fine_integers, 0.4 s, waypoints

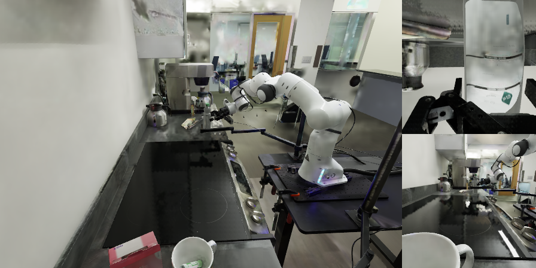R 498 -628 99, 92 24 -30, -25 97 2, 82. Camera 621 831 649, -4 -91 -42, -100 5 0
49800,-62766,9947,-2228,18657,1889,8181

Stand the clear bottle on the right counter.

47934,-63192,12148,-2518,18544,1965,8832
